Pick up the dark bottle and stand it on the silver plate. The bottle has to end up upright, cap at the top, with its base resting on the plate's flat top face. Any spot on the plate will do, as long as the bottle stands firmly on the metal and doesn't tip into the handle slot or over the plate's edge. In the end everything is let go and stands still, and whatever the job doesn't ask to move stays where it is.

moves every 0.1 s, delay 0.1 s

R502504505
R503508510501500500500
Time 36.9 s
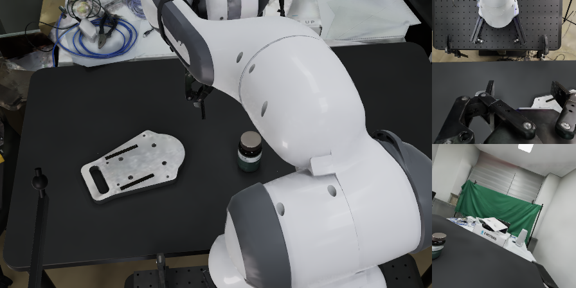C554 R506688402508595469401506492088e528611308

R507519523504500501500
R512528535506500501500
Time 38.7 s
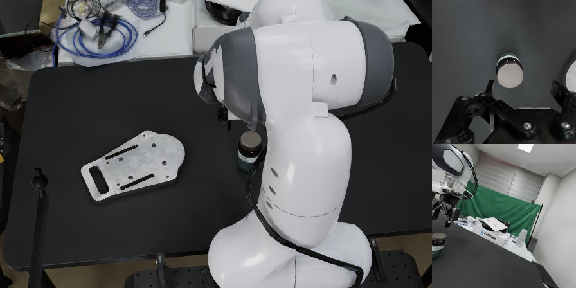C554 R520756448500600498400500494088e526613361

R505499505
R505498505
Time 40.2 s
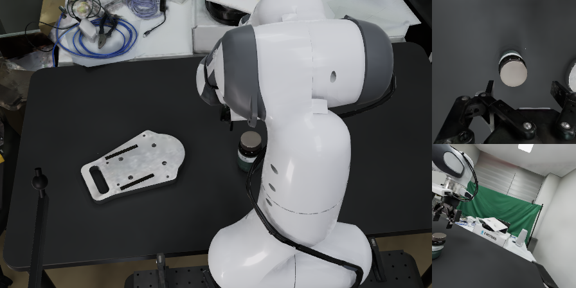C554 R522758450500600500400500492088e527614364

R506549500
R503555499
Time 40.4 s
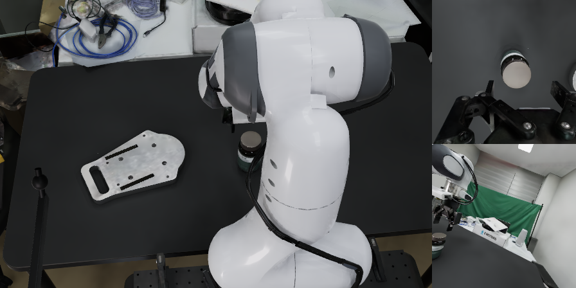C554 R523762450500600500400500492088e527615367

R501554499
R500550500
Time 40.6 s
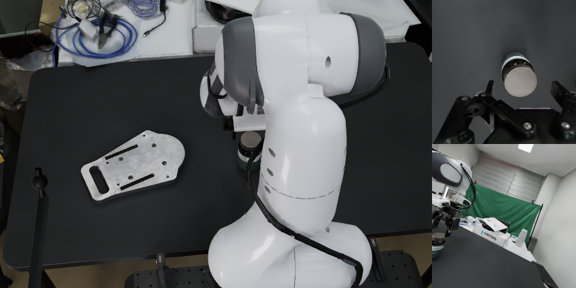C554 R523769449500600500400500492088e527618372

R500539502
R500529503
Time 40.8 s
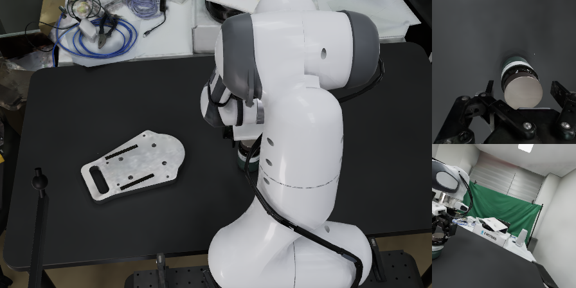C554 R523776449500600500400500492088e527621377

R500518504
R500510504
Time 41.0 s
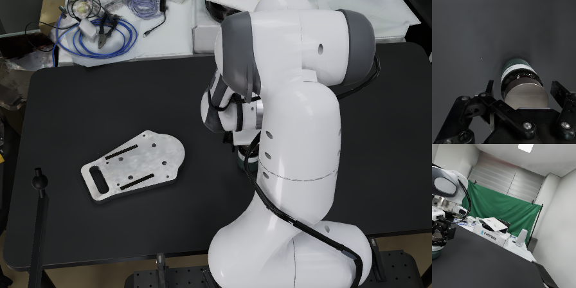C554 R523779449500600499400500492088e527623380

R500505503
R500503502
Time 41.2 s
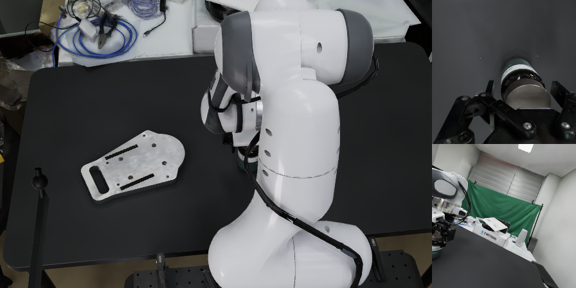C554 R523779449500600499400500492088e527623381

R500503501
R500503500
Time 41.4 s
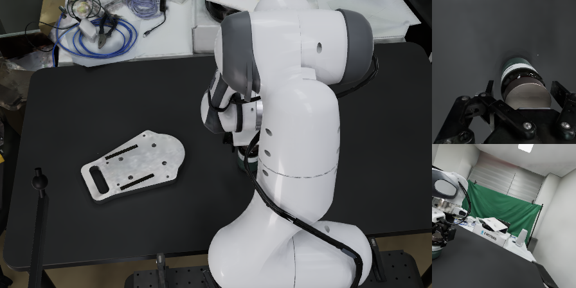C554 R523780450500600499400500492088e527623381

R500503500
R500503500
hold
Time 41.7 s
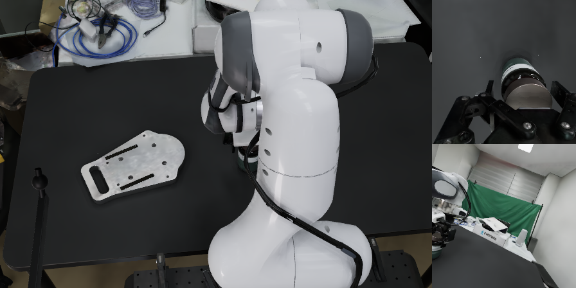C554 R523780450500600499400500492088e527624381

hold
hold
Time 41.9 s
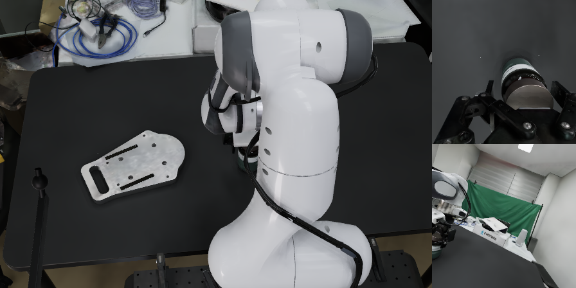C554 R523780450500600499400500492088e527624381

hold
hold
R499499500500500500460
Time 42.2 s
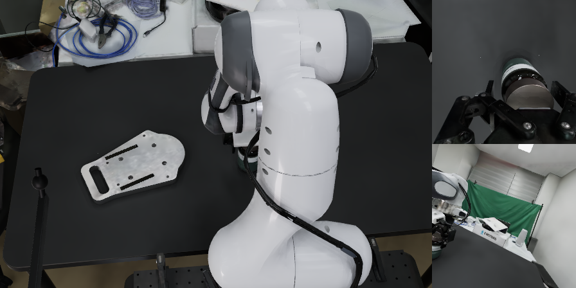C554 R523780450500600499400500492088e527624382

R499499500500500500460
R499499500500500500460
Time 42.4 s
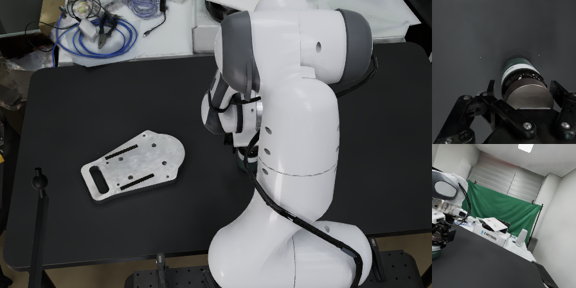C554 R523780450500600499400500492076e527624382

R500499500500500500460
R500499499500500500460
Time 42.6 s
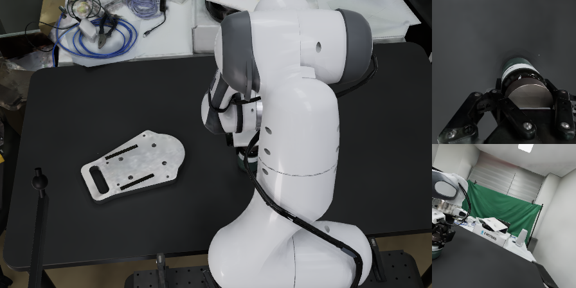C554 R523780450500600499400500492065e527624382

R500499499500500500460
R500499499500500500460
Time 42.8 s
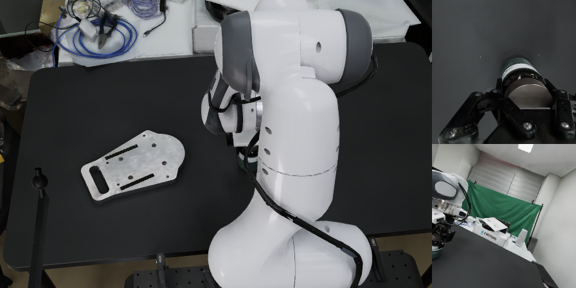C554 R523780450500600499400500492065e527624382

R500499499500500500460
hold
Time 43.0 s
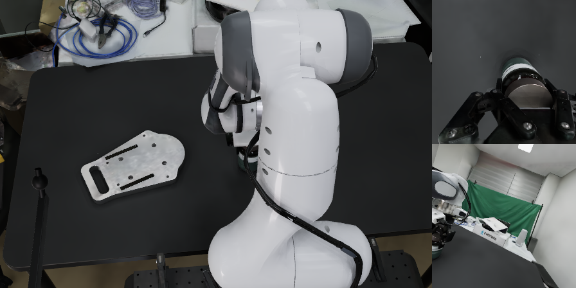C554 R523780450500600500400500492065e527624381

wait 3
R500494499
R500488499500498500490
R497473499500496500490
R495459499500493500490
R480444498500490500490
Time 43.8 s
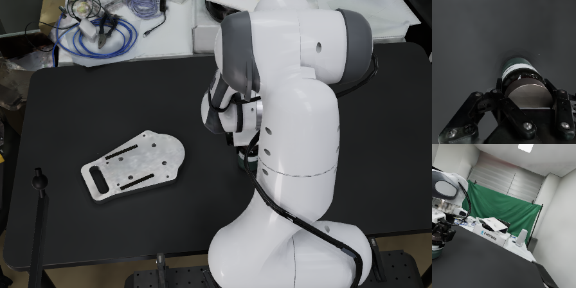C554 R523778451500600500401500490065e527622380

R464434496500487501490
R442444494500485501490
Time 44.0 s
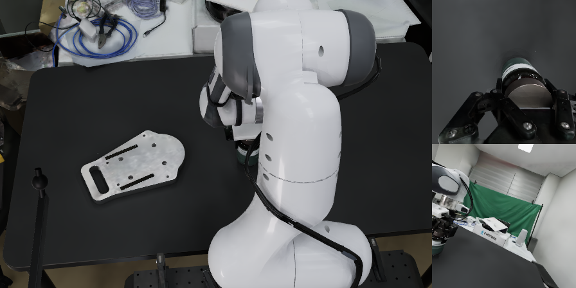C554 R520771452500600500401500485065e526619375

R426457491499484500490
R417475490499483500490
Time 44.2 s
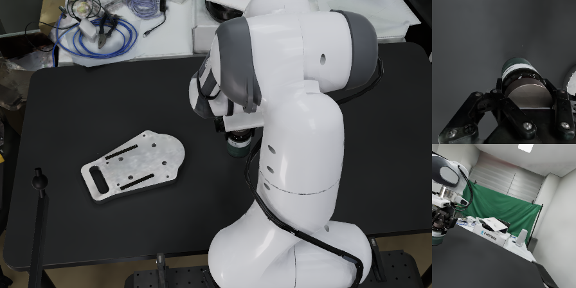C554 R510763452500600501403500476065e524617370

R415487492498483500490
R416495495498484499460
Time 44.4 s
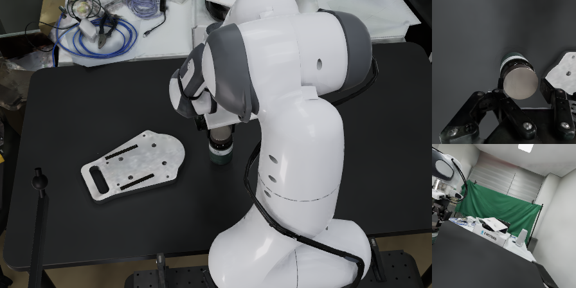C554 R496760450499600502406500467053e521616368

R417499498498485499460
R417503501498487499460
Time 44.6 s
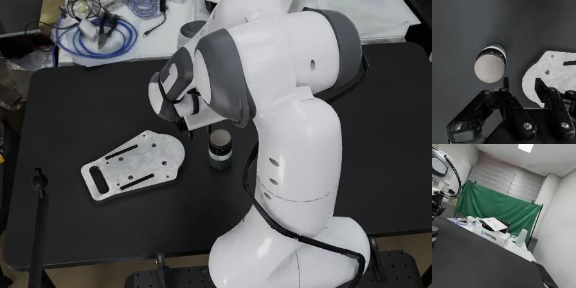C554 R483759449499600502409500458040e518616368

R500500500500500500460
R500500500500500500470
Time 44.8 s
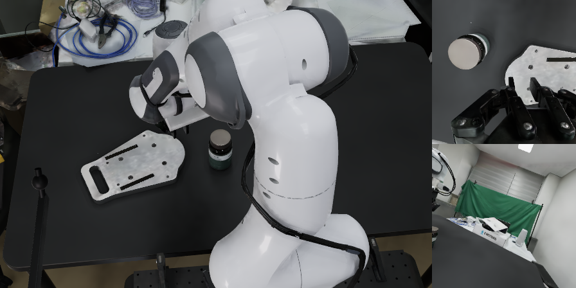C554 R473759449499600503412500453021e516617368

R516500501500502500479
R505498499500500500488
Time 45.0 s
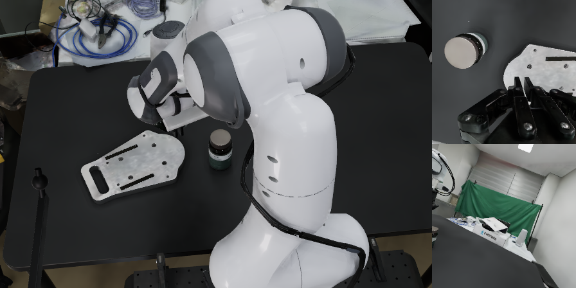C554 R477759450500600502410501456002e516617369

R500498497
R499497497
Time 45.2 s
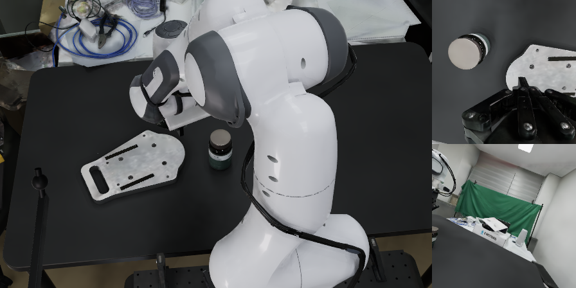C554 R477759450500600502410501456000e516617369

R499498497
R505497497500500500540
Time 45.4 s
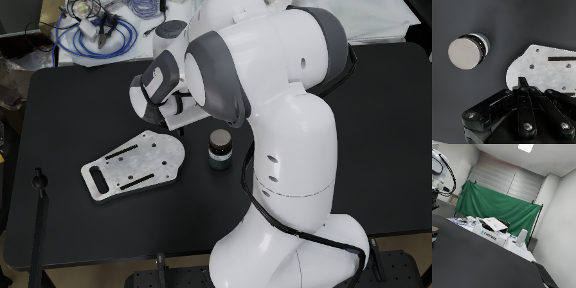C554 R477759450500600502410501456000e516617369

R510497498500502500540
R525496499499506500540
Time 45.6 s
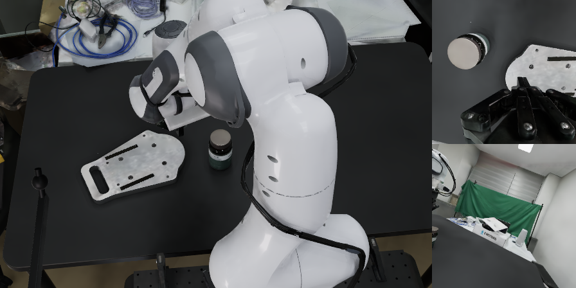C554 R477759450500600502410501456012e516617369

R539495500499510500540
R553493500499513500540
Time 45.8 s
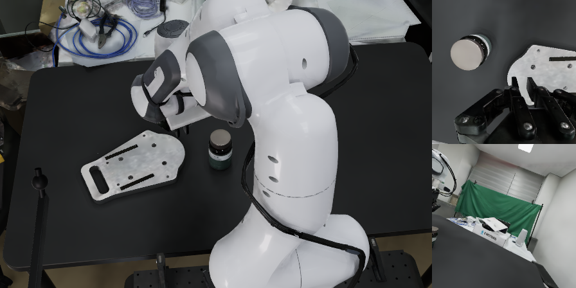C554 R481759451500600502409501458030e517617368

R560492499498515501540
R554492497498515501540
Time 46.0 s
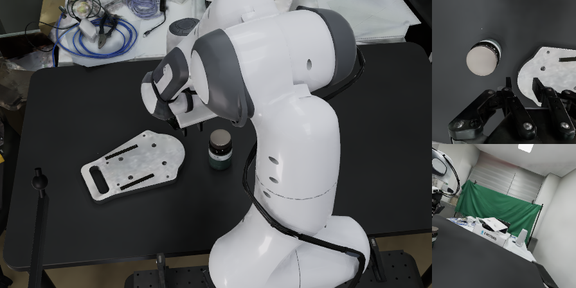C554 R490759452501600502406501465047e519616368

R547493496498513501540
R533494494498509501532
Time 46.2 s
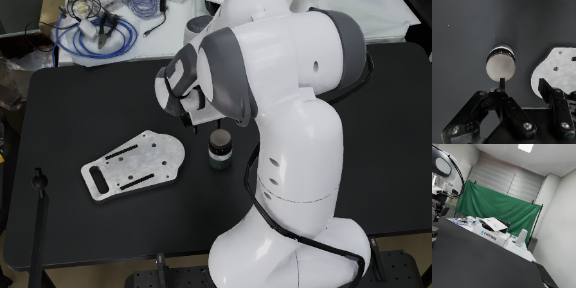C554 R498758452501600502404502471065e521615366

R522495494498506502523
R511496493498504502514
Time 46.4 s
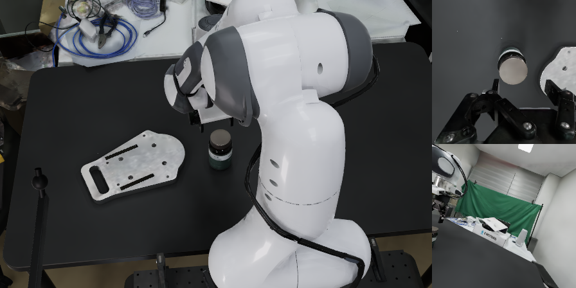C554 R502757452501600502403502475083e522615366

R506496493498502502505
R503497493
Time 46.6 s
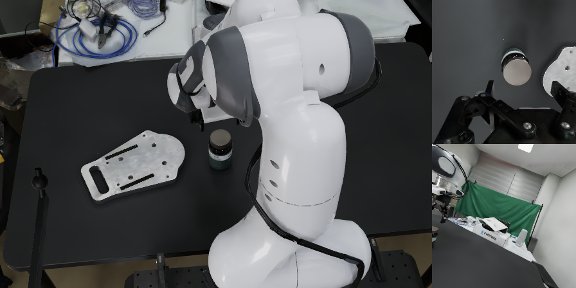C554 R503757452501600502403501476088e522615365

R503497494
R503497494
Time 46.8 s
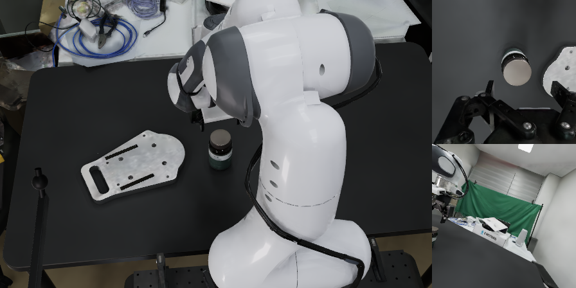C554 R503757452501600502403501476088e522615365

R503497494
R503497495
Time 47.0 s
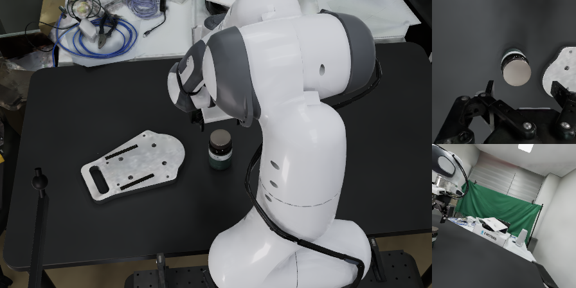C554 R503757452500600501403500476088e523614365

R502498496
R501499498
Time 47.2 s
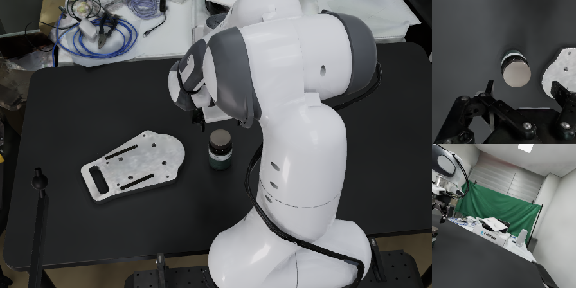C554 R503757451499600501403500477088e523614364

hold
hold
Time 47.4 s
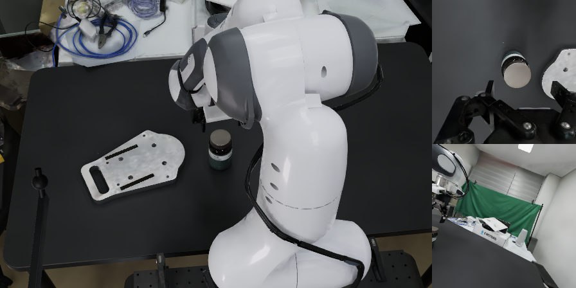C554 R503756451499600500403499477088e523614364

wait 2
R499506502
R499512503
R499525504
R499538505
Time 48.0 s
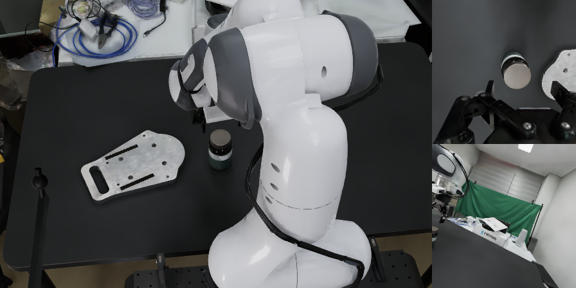C554 R504757450499600500403499477088e523614365

R499550507
R499557508
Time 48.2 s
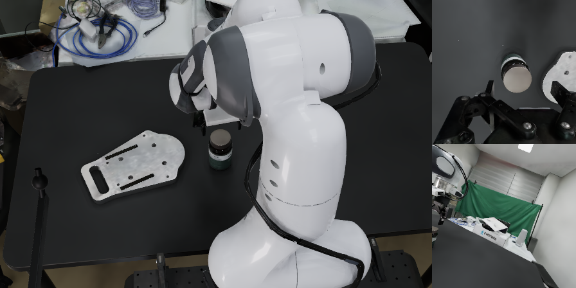C554 R503762449499600499403499477088e522616368

R499556508
R499553509
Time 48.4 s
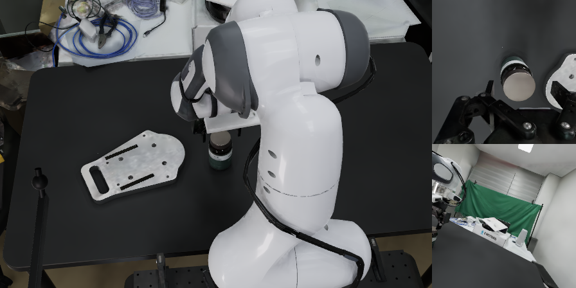C554 R504769449498600498403498477088e522619373

R498542511
R497532513
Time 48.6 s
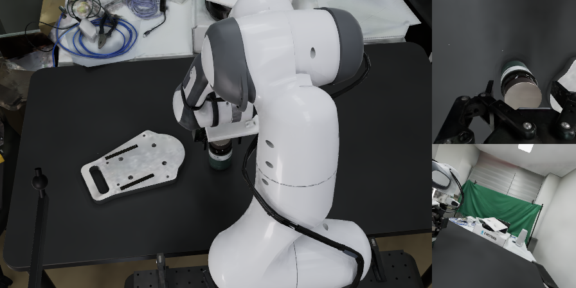C554 R504775448498600498403498477088e522621377

R496521514
R496514514
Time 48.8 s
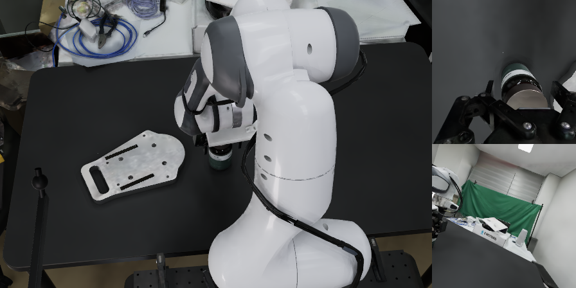C554 R504778448498600498403498477088e522623380

R496509513
R496508512
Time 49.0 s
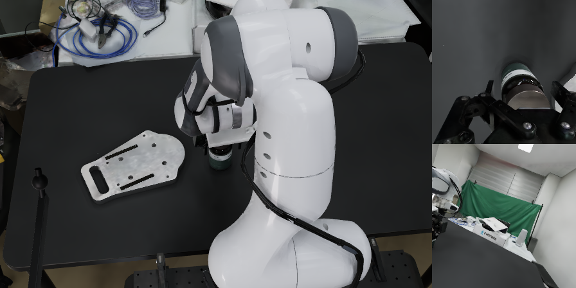C554 R504779449498600498403498477088e522623380

R497508511
R497508510
